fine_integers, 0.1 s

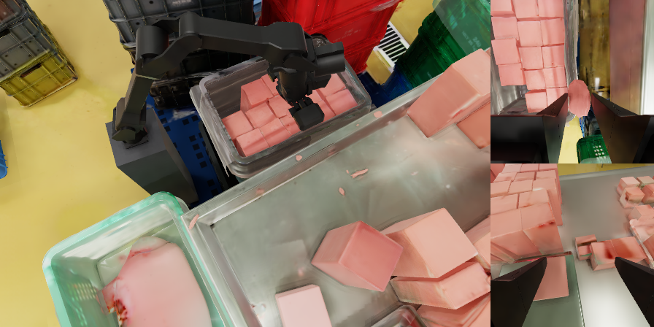R 357 -443 270, 77 0 -64, -1 -100 -2, 86. L 424 319 42, 18 -5 -98, 4 -100 6, 25. Camera 162 -15 759, 11 31 -94, 93 -36 -1
35721,-44318,27031,-28382,319,-13210,8600,42424,31895,4161,30702,767,2696,2536

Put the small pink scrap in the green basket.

35735,-44298,27008,-28385,316,-13236,8600,39576,31214,6083,30684,684,2361,0
